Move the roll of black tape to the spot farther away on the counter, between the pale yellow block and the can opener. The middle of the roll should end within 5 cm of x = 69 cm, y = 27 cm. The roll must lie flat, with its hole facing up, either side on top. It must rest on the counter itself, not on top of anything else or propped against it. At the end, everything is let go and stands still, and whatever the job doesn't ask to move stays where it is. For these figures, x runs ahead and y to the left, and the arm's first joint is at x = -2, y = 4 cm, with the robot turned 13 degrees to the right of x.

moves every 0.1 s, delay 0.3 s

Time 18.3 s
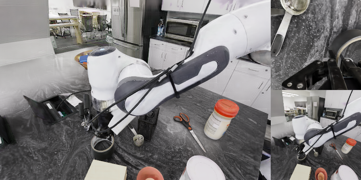C534 R479615336500600500441500419018e596519335

R500498498
R500498498
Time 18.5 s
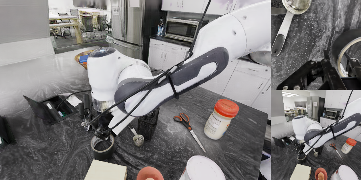C534 R479616336500600501441501419036e596519335

R500498498
R500498498
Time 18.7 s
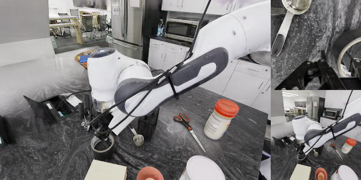C534 R479616336500600500441500419036e596519335

R500498498
R500498498
R500498499
R500487499
R500476500
R501457500
R504443500
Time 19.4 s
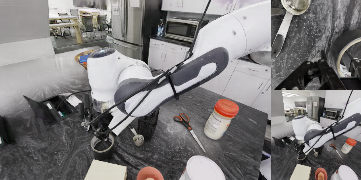C534 R479615336500600500441500419036e596519334

R506442499
R507447499
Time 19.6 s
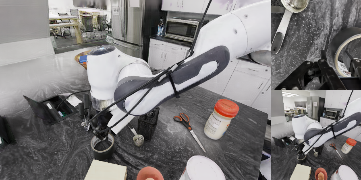C534 R477611336498600501441499419036e596518334

R507467499499499497500
R507484499499498497500
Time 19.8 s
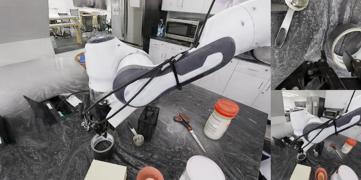C534 R477602336498600501440499420036e598516334

R506496499499498497500
R506501498499498497500
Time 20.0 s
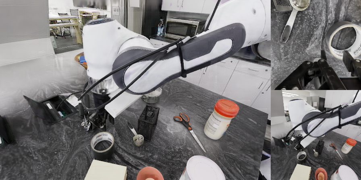C534 R477595336497600501440499420036e599515333

R506501498499498497500
R506501498499498497500
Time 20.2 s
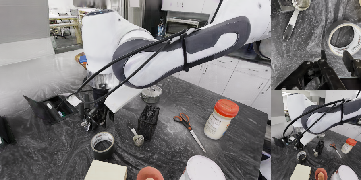C534 R477594336497600501439499420036e599514333

R504500499499498498500
hold
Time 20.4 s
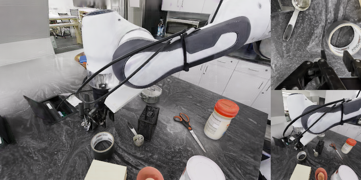C534 R478594336498600501440500420036e599514333

hold
hold
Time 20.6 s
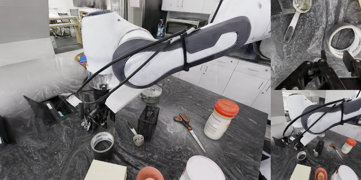C534 R479594335499600500440500420036e599514333

hold
hold
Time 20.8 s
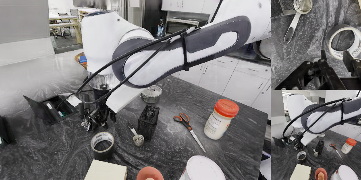C534 R479594335500600500441500419036e599514333

hold
hold
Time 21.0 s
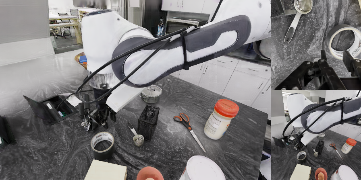C534 R479594336500600500441500419036e599514333

hold
hold
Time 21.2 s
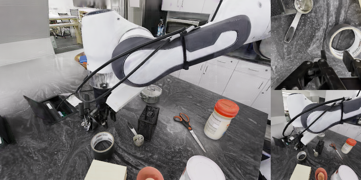C534 R479594336500600500441500419036e599514333

hold
hold
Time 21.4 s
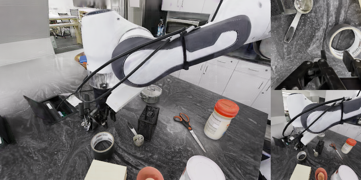C534 R479594335500600500441500419036e599514333

hold
hold
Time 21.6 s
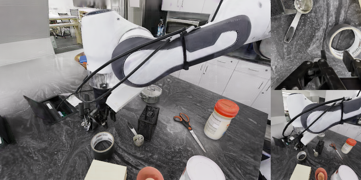C534 R479594336500600500441500419036e599514333

hold
hold
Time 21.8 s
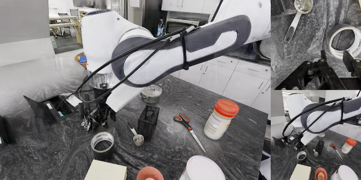C534 R479594336500600500441500419036e599514333

hold
hold
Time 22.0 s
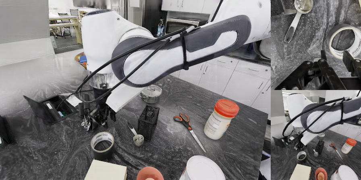C534 R479594336500600500441500419036e599514333

done
